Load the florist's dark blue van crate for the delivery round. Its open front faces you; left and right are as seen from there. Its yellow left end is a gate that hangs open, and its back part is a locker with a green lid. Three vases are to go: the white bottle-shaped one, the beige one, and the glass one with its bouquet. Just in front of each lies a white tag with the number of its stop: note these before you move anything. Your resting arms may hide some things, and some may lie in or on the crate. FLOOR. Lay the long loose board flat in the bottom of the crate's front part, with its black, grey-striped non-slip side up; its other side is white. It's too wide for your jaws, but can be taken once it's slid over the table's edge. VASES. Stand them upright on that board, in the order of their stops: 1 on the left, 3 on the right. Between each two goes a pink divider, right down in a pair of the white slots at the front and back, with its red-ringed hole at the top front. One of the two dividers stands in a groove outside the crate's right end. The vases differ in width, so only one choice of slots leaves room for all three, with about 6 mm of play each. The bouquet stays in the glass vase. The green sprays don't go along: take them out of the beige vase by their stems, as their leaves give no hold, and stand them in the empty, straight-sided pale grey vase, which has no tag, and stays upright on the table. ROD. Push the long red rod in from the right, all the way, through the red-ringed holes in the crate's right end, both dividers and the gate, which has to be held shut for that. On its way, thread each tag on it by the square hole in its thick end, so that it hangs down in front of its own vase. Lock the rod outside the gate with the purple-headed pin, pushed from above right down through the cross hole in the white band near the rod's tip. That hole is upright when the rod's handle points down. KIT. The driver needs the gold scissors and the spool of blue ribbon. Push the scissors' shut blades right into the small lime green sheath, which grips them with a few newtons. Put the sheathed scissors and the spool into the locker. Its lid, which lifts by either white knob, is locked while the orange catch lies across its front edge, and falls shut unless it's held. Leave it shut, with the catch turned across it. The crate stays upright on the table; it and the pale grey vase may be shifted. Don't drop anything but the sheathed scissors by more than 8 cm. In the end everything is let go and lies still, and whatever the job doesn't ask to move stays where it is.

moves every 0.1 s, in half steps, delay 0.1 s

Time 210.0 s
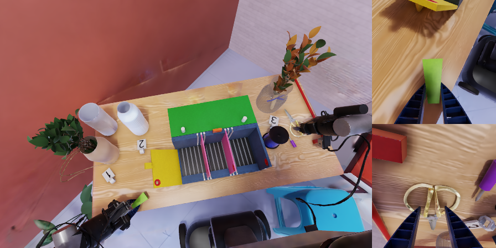C568 R630723332487594532408500461043e647612258 L432717239548577541565500424024e419602198

R500500500497500501460
R502500501500502500471
R502500501500500500471
R500500500500498500471
R500488500
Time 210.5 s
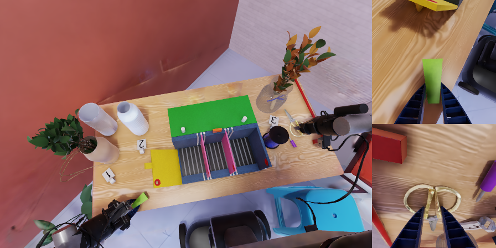C568 R630723332486594531408499461029e646612258 L432717239548577541565500424024e419602198

R500476500
R501478503
R498476506
R497472503
R498478506
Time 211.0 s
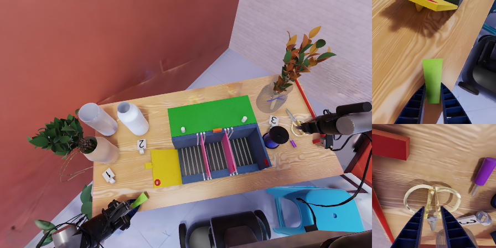C568 R631719331486594530408499461029e648609257 L432717239548577541565500424024e419602198

R499490504
R499496504
R499496504
R499496504
R499496504
R499498504
hold
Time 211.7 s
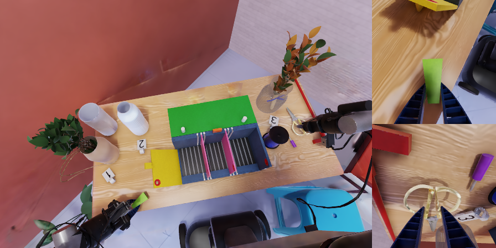C568 R631717332486594531408499461029e649607257 L432717239548577541565500424024e419600198

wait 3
L511440560521506498490e497472503
L534316659561522494490e495420503
L543280671569524494490e496408499
L523378589537512497490e501452498
L508474515505504497490
L501502498
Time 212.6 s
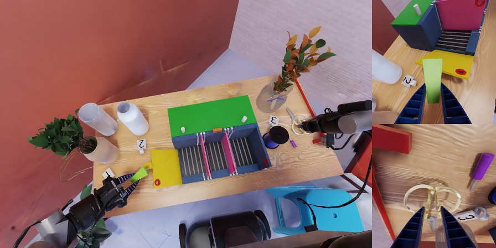C568 R630717332486594531408499461029e649607257 L439685265557557559556526421024e419588198

hold
hold
L503500503502500501490e500500500
L515496511505500497490e499504502
L533494523509500492490e500510506
L548490536514500490490e500518513
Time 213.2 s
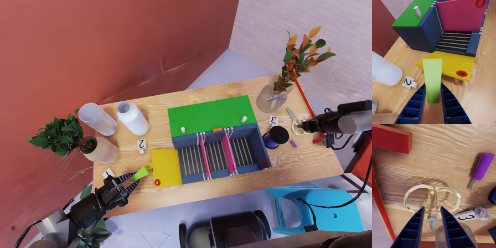C568 R630717332486594531408499461029e649607257 L440685267558555560556527422024e419589199

L561484546518500489490e502520515
L572480552521500488490e500524519
L577478555521498486490e504530522
L582476559522496484490e504532526
L586474560522494484490e506534529
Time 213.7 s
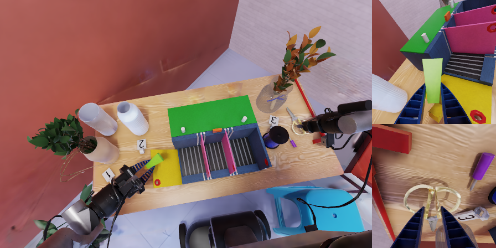C568 R630717332486594531408499461029e649607257 L455681278561539569559535427024e419594202

L589472557520494483490e509536532
L590474555515492484490e510536535
L591476551513492485490e512536537
L591480543510492486490e515536538
L591486537505490489490e517534539
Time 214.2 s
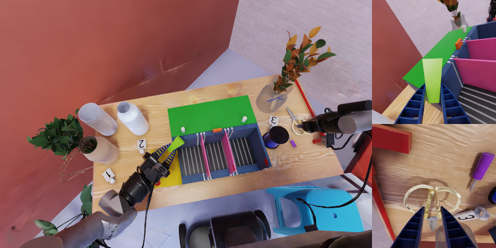C568 R630717332486594531408499461029e649607257 L479674295559517579570539440024e422605212

L592490528503492490490e519534539
L595496519498496493490e523532541
L593502510495496496490e524528539
L594506502492500498490e526528539
L592510493489502496490e526526537
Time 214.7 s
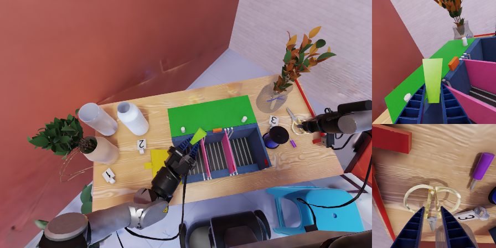C568 R630717332486594531408499461029e649607257 L501674301554515583575536445024e427613222

L588512485487504500490e525522535
L587512477489506503490e526520531
L579512474489508503490e525516529
L570510471489510503490e521512525
L559508472491510503490e519510520
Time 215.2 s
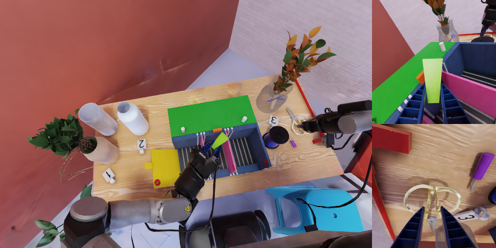C568 R630717332486594531408499461029e649607257 L522678297557525579572532438024e434618230

L550506474491508501490e516510515
L538504478494506500490e513508512
L523502486e508504507
L508500494e503500503
hold
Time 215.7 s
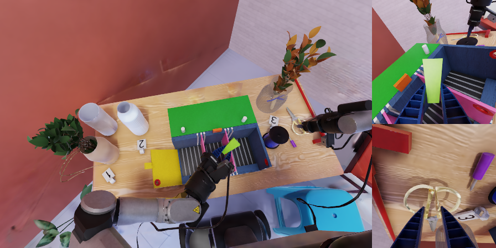C568 R630717332486594531408499461029e649607257 L532679292560530574568530433024e437620234

hold
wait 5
R501478504501494498490e504484501
R501424511499478489490e514448502
R505366510498462479490e522410496
R510334507500456473490e525394487
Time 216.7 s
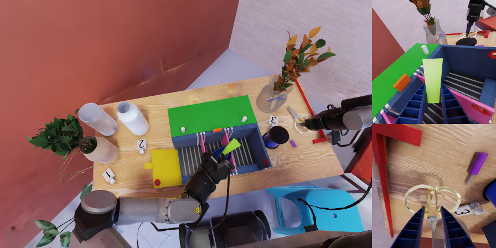C568 R631707332488595528413504451029e651601257 L532679292560530574568530433024e437620234

R516344497500460473490e522402477
R513394491500474479490e513434479
R506456495501490490490e505472489
R499492496
R501502496
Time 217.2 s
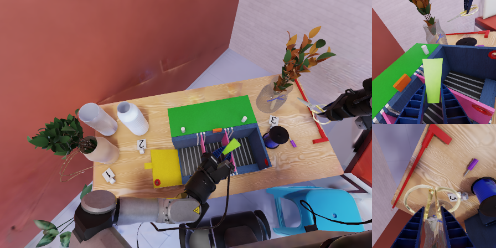C568 R633681332498596527429517432029e654584254 L532679292560530574568530433024e437620234

R503502497
R503502497
R503502497
R503500497
hold
R472500496498488499490e496502505
R395494486494456498490e485510522
R307478474494416494490e469516545
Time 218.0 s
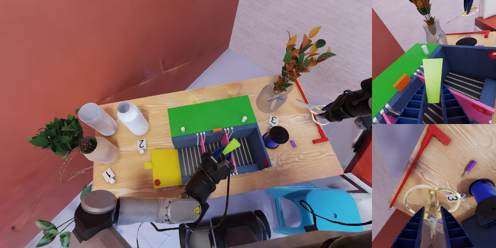C568 R632681331498597526431517430029e654584254 L532679292560530574568530433024e437620234

R255452460500386485490e451516562
R250424448511370478490e436508570
R277406441521368473490e428498570
R324404446530382470490e427488561
R372416454529406473490e435484547
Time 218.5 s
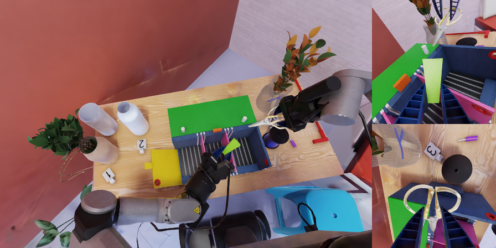C568 R576666318494597525536526410029e640587270 L532679292560530574568530433024e437620234

R425446471520442483490e458488527
R469476491510478495490e484494510
R494494498
hold
hold
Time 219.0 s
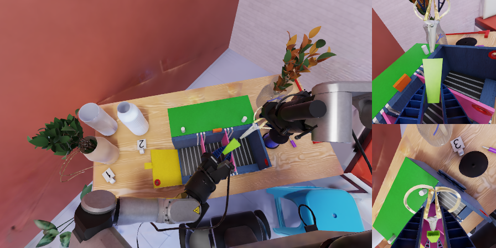C568 R562657313493594534567530432029e632585276 L532679292560530574568530433024e437620234

hold
R495500496 L505496504497500501490
R490504493503500499490 L508494507
R486508490 L514488509
R485510487 L514490509e500510492
R488508490 L514490509e497512489
R490508491 L510494507
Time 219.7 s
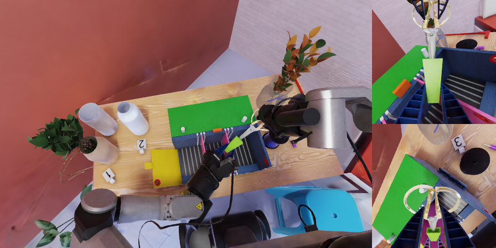C568 R560658311494593536567530432029e630585277 L534677293560531574567530433024e438620235

R492508493 L511492505
R490508493 L511492505
R494506494 L509494505
R494504494 L509494505
R494504494 L509494505e499506496
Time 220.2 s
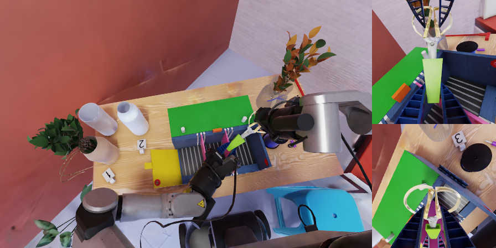C568 R558660309494593536567530433029e628587278 L536676295560531574568529433024e438621235

R492506493 L509494505e499506496
R494506494 L510496503
R494506494 L509496505
R492506493 L509492505
R492506493 L508494507
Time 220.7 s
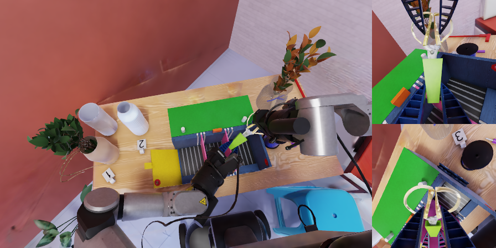C568 R556661308494593536567530433029e627588279 L538675296560531574568529433024e439622236

R492506493 L509494505
R494506494 L508494507
R494504494 L506494506
R495504496 L505496504
R495502496 L506496502
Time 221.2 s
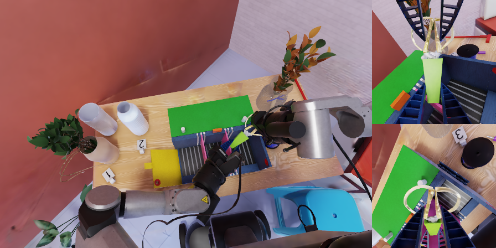C568 R555662307494593536567530432029e625588280 L539674297560531574568529433024e440621237

R497502495 L506496502
R497502495 L506496502
R497502495 L506496502
R497502495 L504496501
R497502497
R497502497
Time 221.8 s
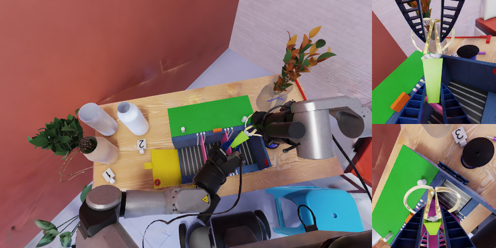C568 R555662307494593536567530433029e625589280 L539674297560531574568529433024e440621237

R497502497
R497502497
R497502497
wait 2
L502498501500502500523
L502498501500502500523
L498500499500500500517
R508498507 L495506496
R506498506 L496506499
R505498506 L496504499
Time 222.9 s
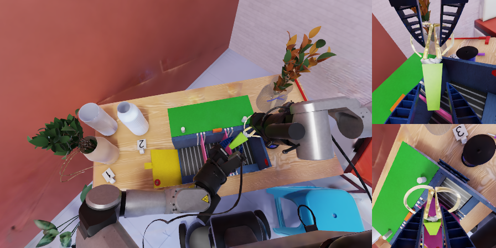C568 R554662306493593535568530433029e625589280 L540673297561530573567529432045e440621237

L496504499
L494492500
L492478500
L490470499
L490470499
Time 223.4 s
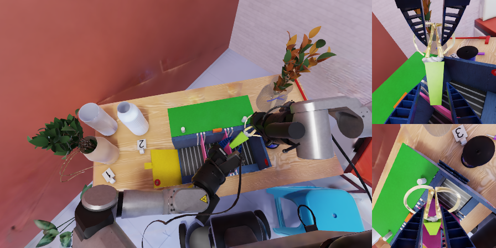C568 R554662307494593535568530433029e625589280 L538671297560531573567529432045e439619237

L489470501
L489470501
L496480501
L496482499
L492474500
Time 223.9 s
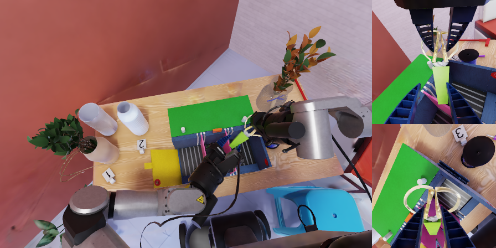C568 R554662307494593535568530433029e625589280 L536665297560531573567529432045e436614237

L489470501
L496480501
L500492500
hold
hold
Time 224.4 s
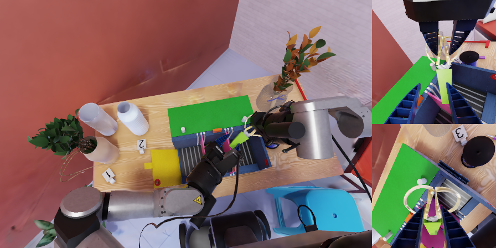C568 R554662307494593535568530433029e625589280 L535661296560531574568529432045e434612236

L495498511499494497500e501508498
L473498540499476489500e504528493
L438504571495452482500e510552482
L400516586493434477500e513570471
L364530579489422474500e517578459
L338550557485418474500e519576452
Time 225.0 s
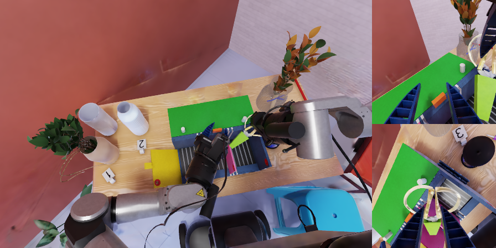C568 R554662307494593535568530433029e625589280 L518662312532527591592516463045e437621232

L337562527482422478500e518568449
L360562500484434485500e518554455
L411544491490458491500e513534471
L464520493495484496500e504512487
L492506498
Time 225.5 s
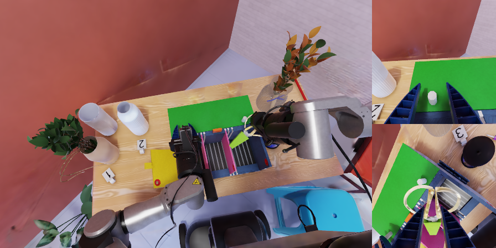C568 R554662307494593535568530433029e625589280 L486674316486537592599500515045e440635222

hold
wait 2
L500512500500500500495
L500524500500500500495
L499528497
L501528498
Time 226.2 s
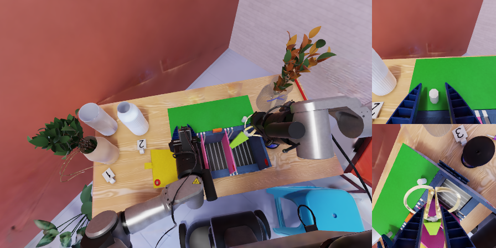C568 R554662307494593535568530433029e625589280 L486677316485537592599500516041e441636221

L502530501
L501528498
L501516498498500499494
L501506498498500499494
L500502500500500500488
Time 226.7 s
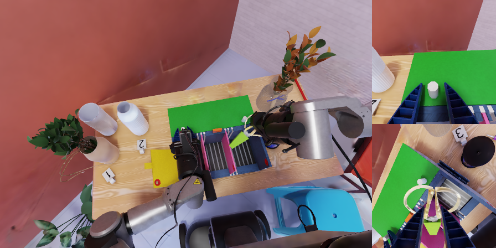C568 R554662307494593535568530433029e625589280 L486682316485538591599500516038e442638221

L499500502500500500488
L500500500500500500488
L500500500500500500488
L499500502500500500488
L500500500500500500490
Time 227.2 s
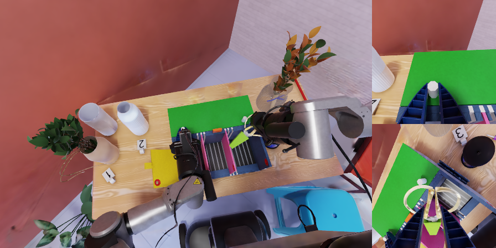C568 R554662307494593535568530433029e625589280 L486683316485538591599500516017e442638221

L500500500500500500491
L500500500500500500494
L500500500500500500494
L499490504494500498504
L498480506488500498500
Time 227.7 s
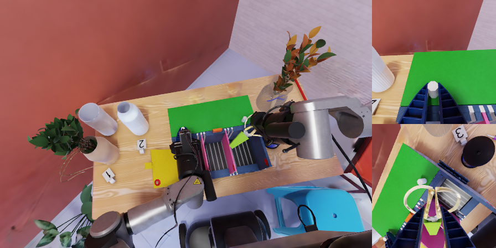C568 R554662307494593535568530433029e625589280 L486683316485539591599500516016e442637221

L500472508488500498500
L499468510490500497500
L498466512490500497500
L498464514490500499500
L497464516490500499500
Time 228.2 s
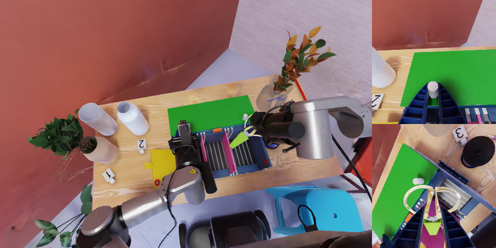C568 R554662307494593535568530433029e625589280 L486678317486551585599500516016e440632226

L497464516490500497500
L496464520490500497500
L496466520490500499500
L497466522490498499500
L497468522488498498500
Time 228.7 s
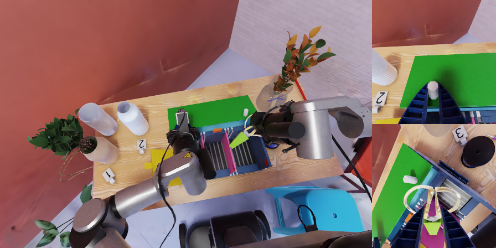C568 R554662307494593535568530433029e625589280 L485672319487562577599500516016e439626232

L497470524490500497500
L497472524490500497500
L495476522488500498500
L497476524488500498500
L497478524489500496500
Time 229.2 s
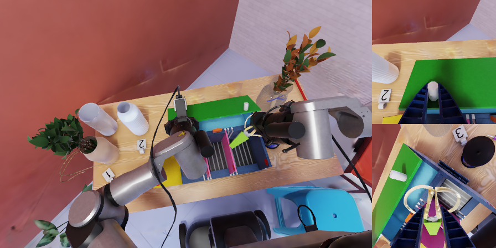C568 R554662307494593535568530433029e625589280 L484667324489572569599500516016e440619238

L497480524489500496500
L497482522488500498500
L497482522488498498500
L497484524488498498500
L497484524488500498500
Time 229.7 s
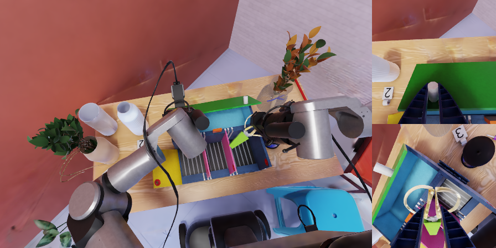C568 R554662307494593535568530433029e625589280 L484663329490580559599500517016e443614245

L497486524487500496500
L497488524487500496500
L497492516494500498500
L498494514494500500500
L497494516490500499500
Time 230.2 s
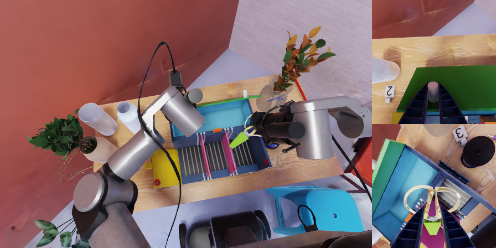C568 R554662307494593535568530433029e625589280 L483660333492585551599500516016e447610249

L497494516492498498500
L498494514494498498500
L498496514492500500500
L498496514492500500500
L498496512
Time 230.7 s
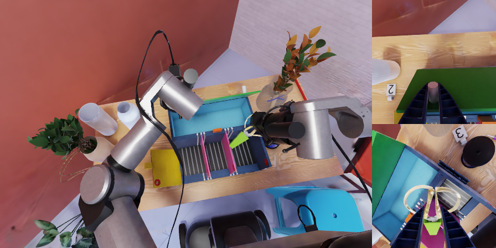C568 R554662307494593535568530433029e625589280 L482659337493590544599500516016e452607254

L499498510494500498500
L499498510494500498500
L500498508494500498500
L500498508
L500498508496500501500
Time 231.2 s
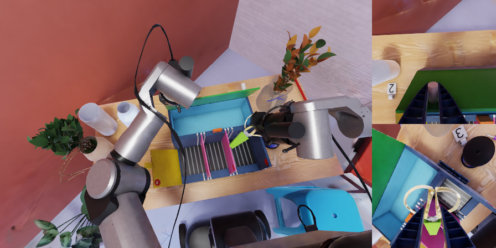C568 R554662307494593535568530433029e625589280 L482659340494592540599500516016e456605257

L498498508
L498498508496500499500
L500498508494500498500
L499498510
L499498510496500501500
